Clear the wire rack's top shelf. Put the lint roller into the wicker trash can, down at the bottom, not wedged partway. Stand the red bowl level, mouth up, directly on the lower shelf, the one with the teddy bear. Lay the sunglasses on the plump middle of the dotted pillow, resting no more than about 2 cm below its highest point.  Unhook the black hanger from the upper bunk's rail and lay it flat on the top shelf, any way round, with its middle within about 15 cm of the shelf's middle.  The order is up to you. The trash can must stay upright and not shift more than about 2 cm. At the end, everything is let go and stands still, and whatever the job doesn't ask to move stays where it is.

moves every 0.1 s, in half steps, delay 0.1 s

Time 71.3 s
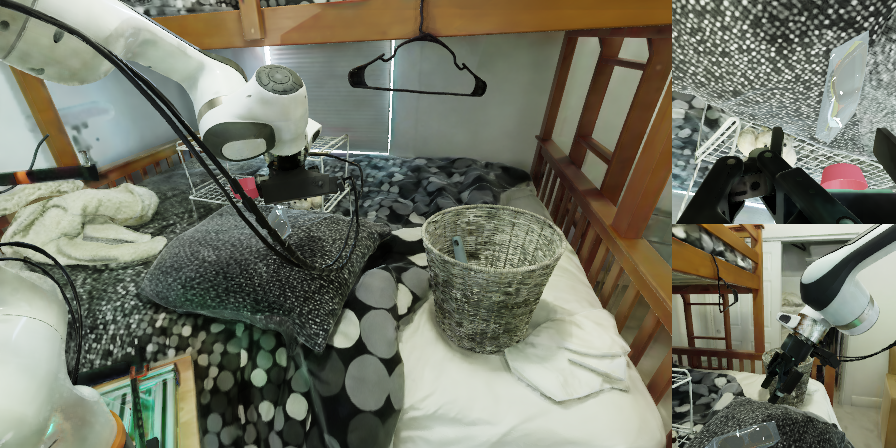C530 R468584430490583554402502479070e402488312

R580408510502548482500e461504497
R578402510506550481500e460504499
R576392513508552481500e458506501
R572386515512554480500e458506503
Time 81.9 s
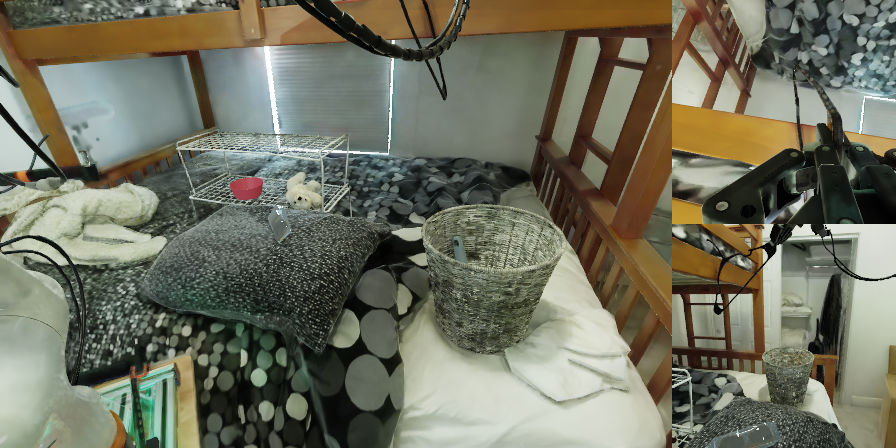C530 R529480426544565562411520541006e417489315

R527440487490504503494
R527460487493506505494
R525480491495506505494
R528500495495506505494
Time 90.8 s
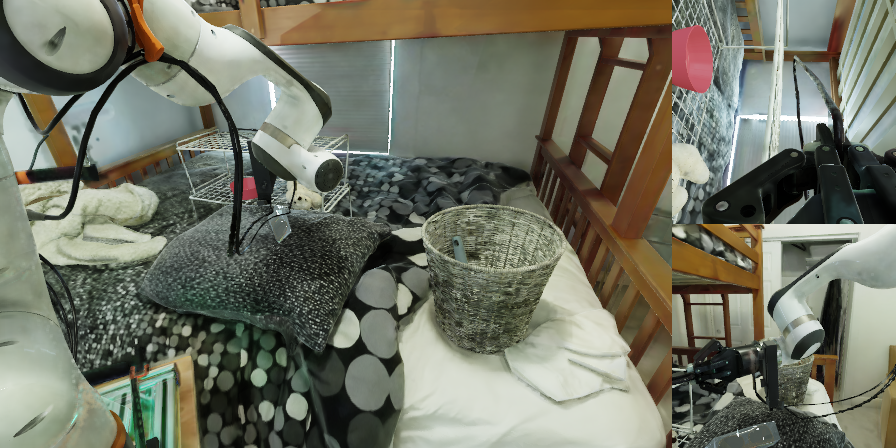C530 R449563475449504586499400504006e429495333

R508518565508496503494
R505512558508496503494
R502510550508496501494
R500510544508496501494
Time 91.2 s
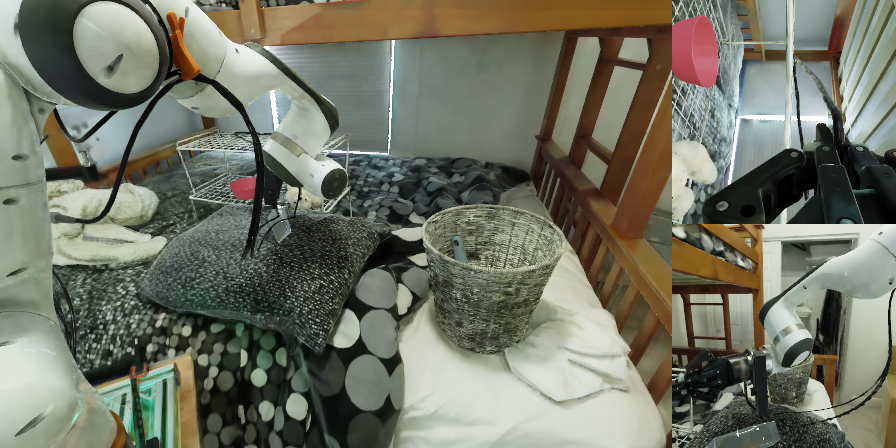C530 R451568480449503586500400503006e433499339

R499510538506498501494
R496504533506498501494
R496504531506498501494
R495504527506498501494
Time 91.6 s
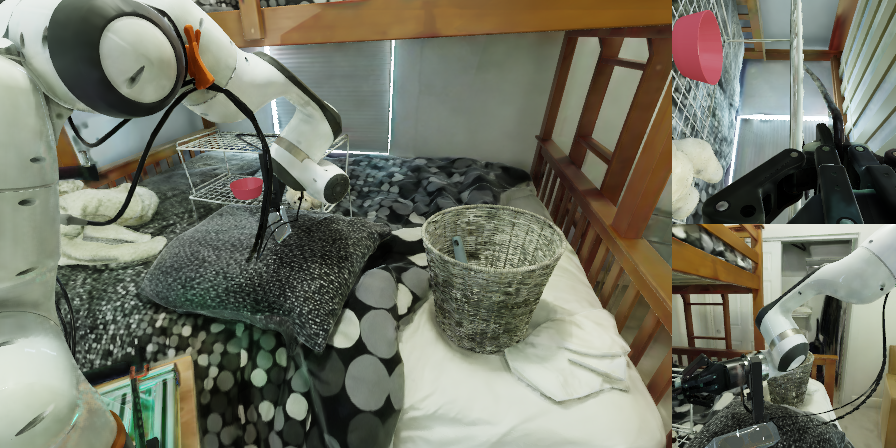C530 R452571482448503586500400503006e436501341

R495508527506498501494
R495512525506498501494
R495508525504496501494
R495502525504496501494
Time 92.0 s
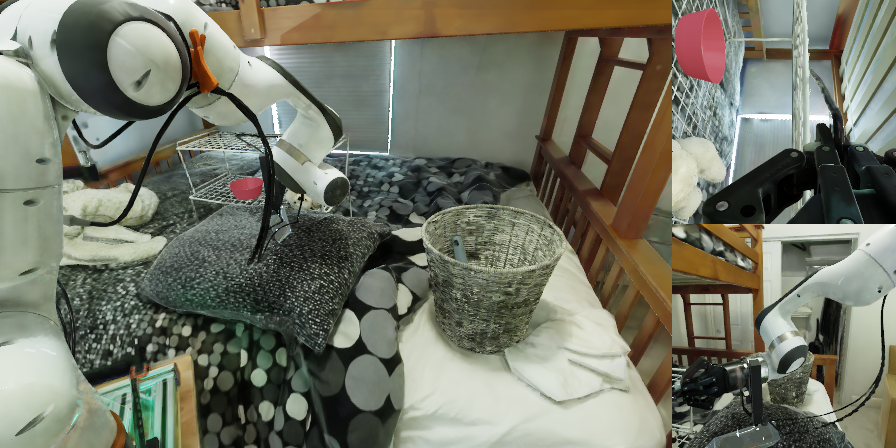C530 R452573483449502586499400502006e436502342

R493498523504496501494
R493498523504496501494
R493498521504496501494
R493498521504496501494
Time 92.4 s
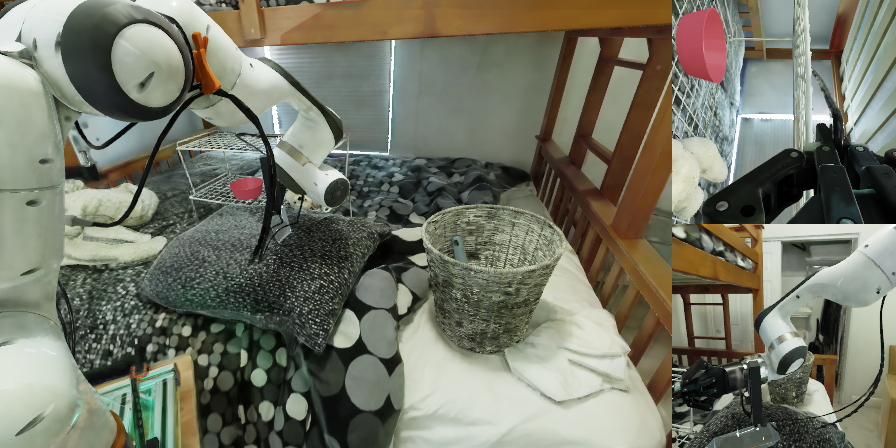C530 R452573483449502586500400502006e437503342

R494498519
R496496515
R497496508
R498494502
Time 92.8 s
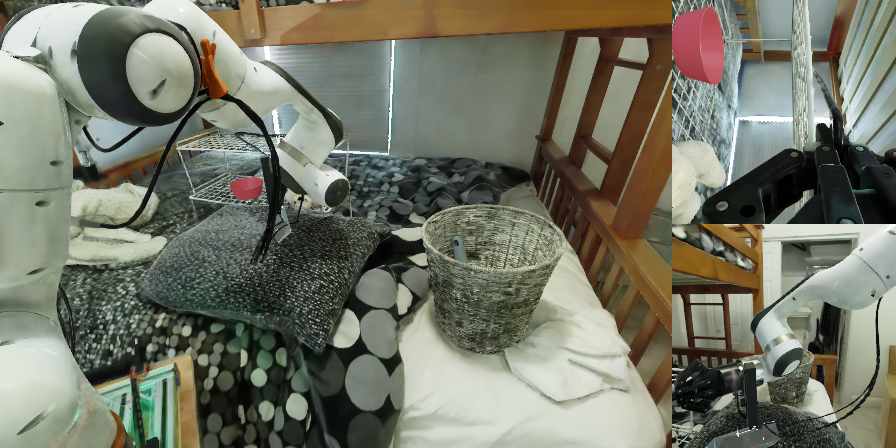C530 R451574486448501585500400501006e438504344

R500494498
R500496496
R499496494
R499498494
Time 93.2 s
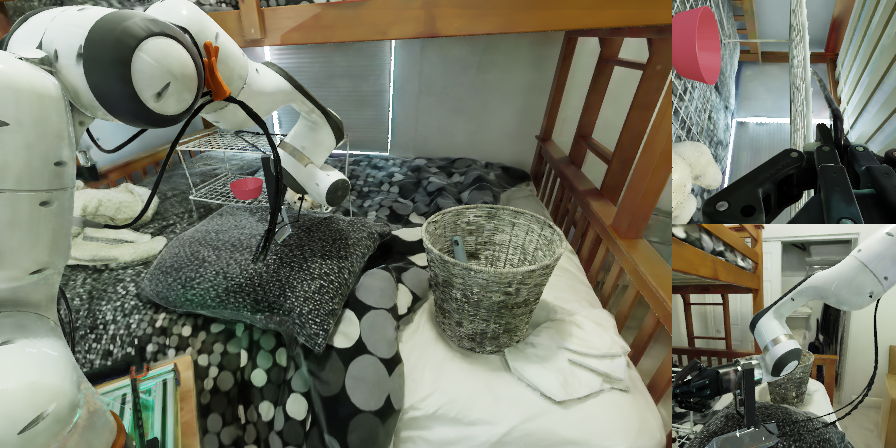C530 R451573486447500585500400500006e438504344

R499498494
R499498494
R499498494
R499498494
R499498494
R499498494
R499498494
R499500494
R499502494
R500502496
hold
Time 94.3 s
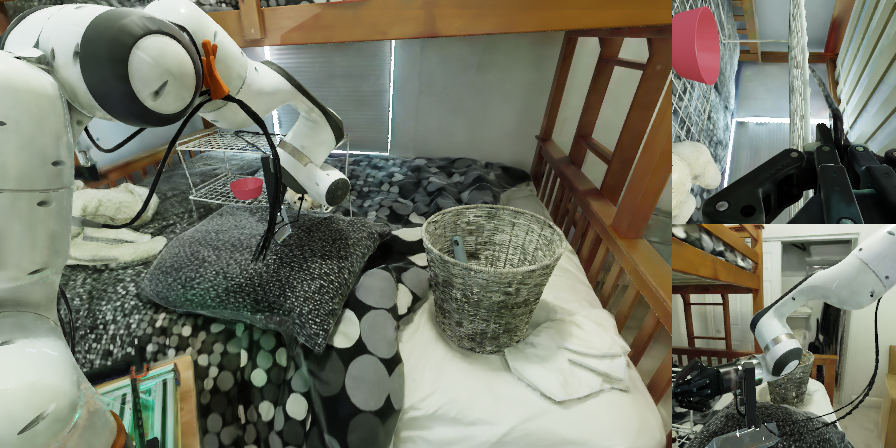C530 R451573486447500585500400500006e438504344

R500500500500500500538
R500500500500500500538
R500500500500500500537
R500502500500500500527
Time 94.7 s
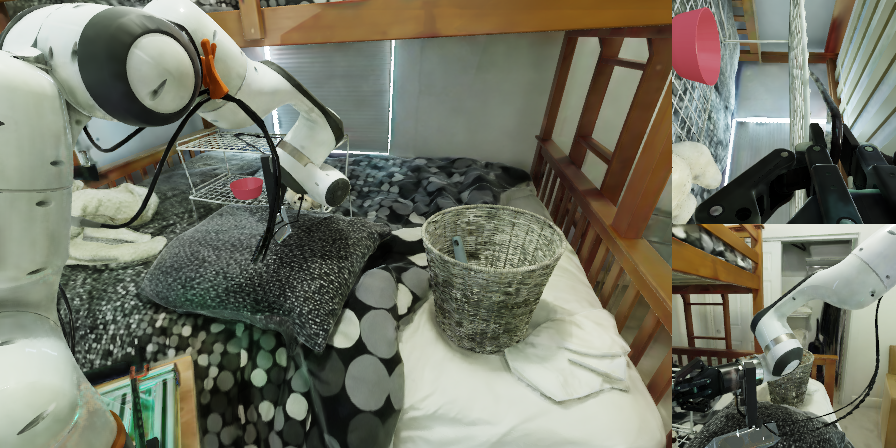C530 R451573485447500585500400500021e438504344

R500502500500500500518
R500502500500500500509
hold
hold
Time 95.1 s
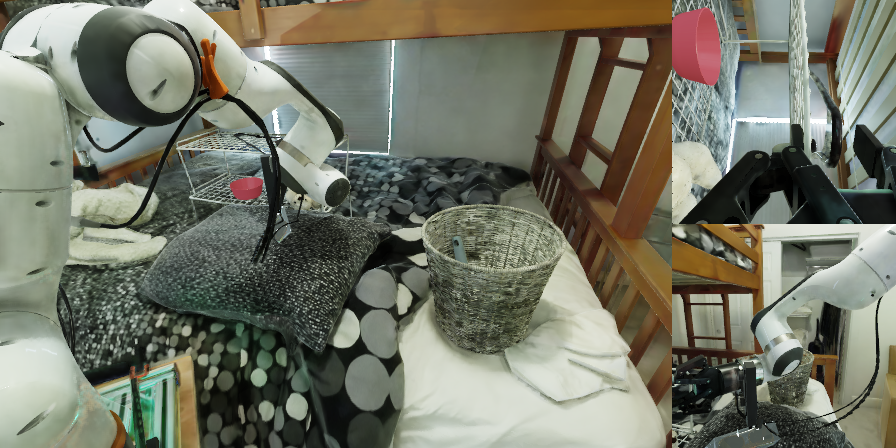C530 R451573485447500585500400500044e438504344

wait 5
R502500471
R505500441
R508500420
R507496427
R506464417
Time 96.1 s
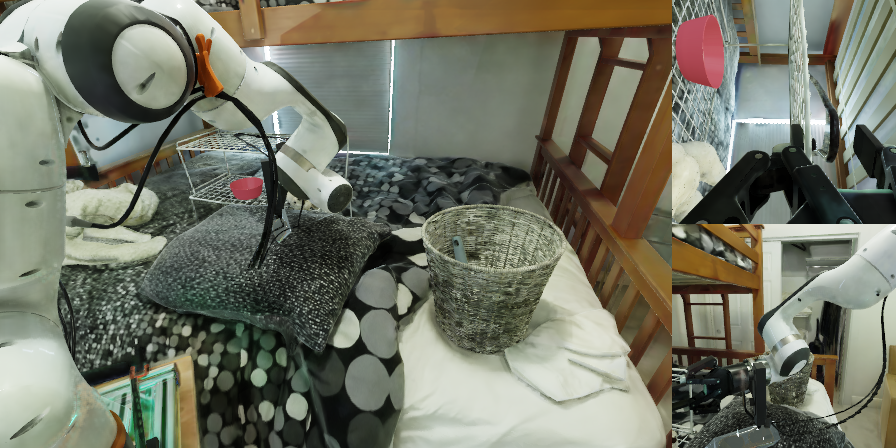C530 R452574479447500585501400500044e437502341

R502434405
R499440426
R498456448
R493476473
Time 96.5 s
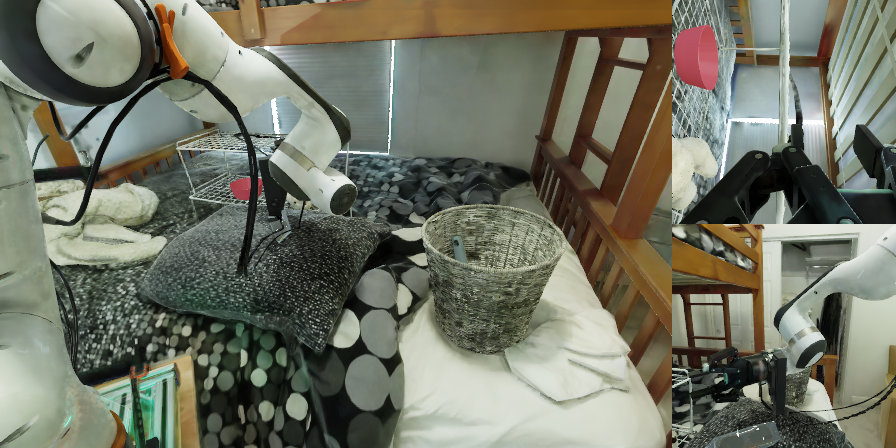C530 R454567468447499585499400498044e433497333

R493492489
R496500497
hold
hold
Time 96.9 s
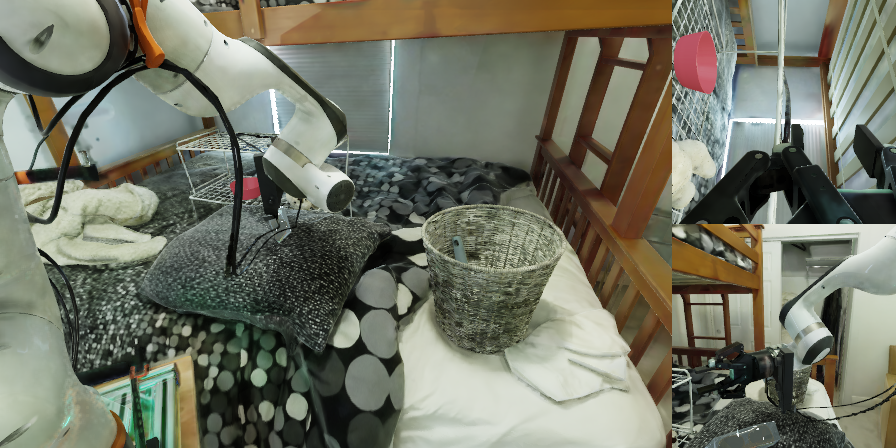C530 R453566465447500585500400500044e430495330

R502496504
R502496504
R502496504
R502496504
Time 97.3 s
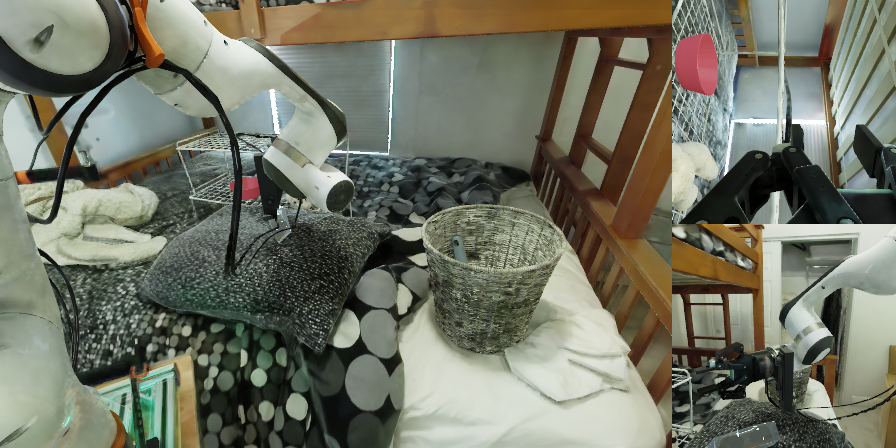C530 R453566465447500585501400500044e430495330

R502496504
R500498504
R500500504
hold
hold
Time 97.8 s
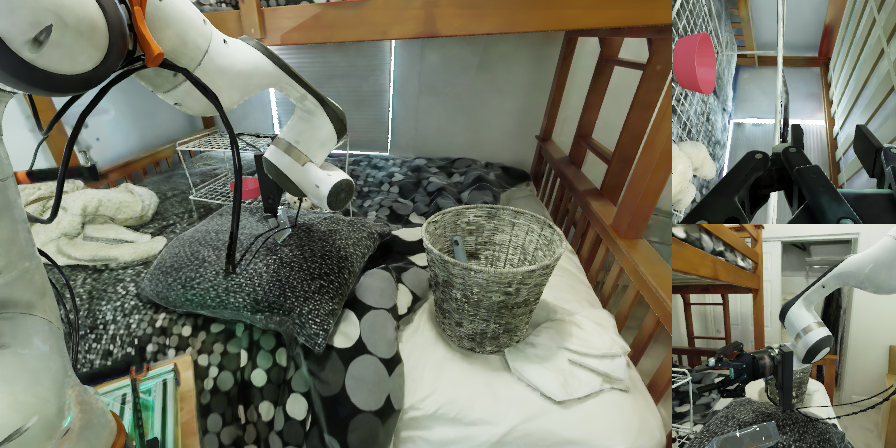C530 R453565465447500585500400500044e430495330

hold
hold
hold
hold
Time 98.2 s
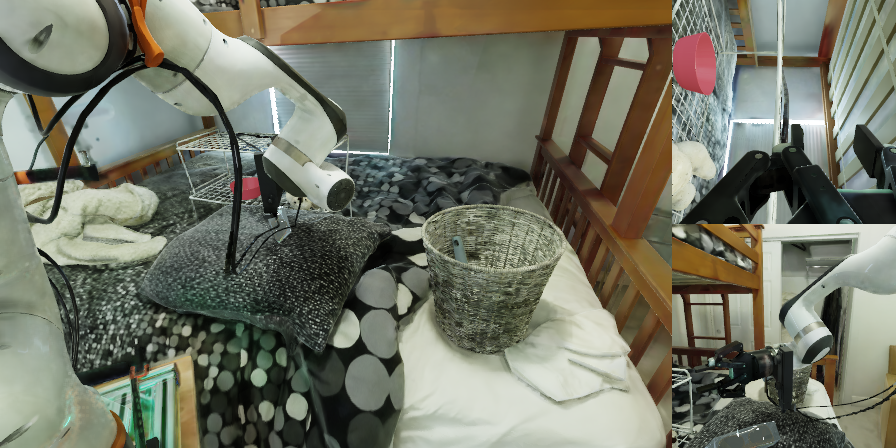C530 R453565465447500585500400500044e430495330

hold
hold
hold
hold
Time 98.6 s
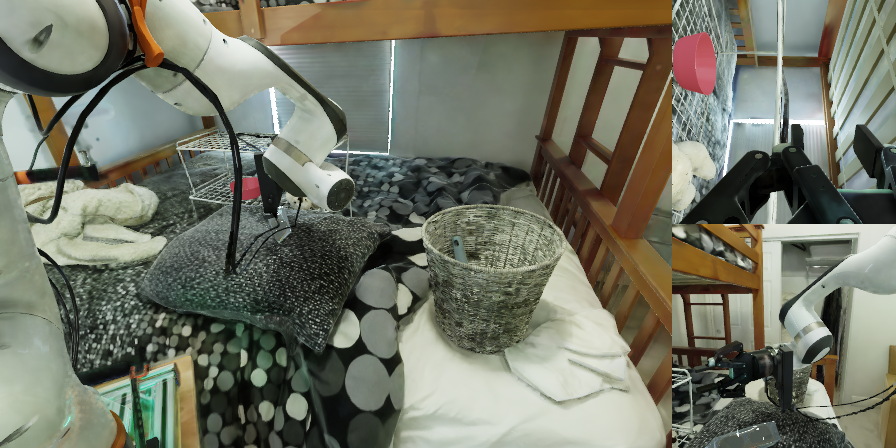C530 R453565465447500585500400500044e430495330

hold
hold
hold
hold
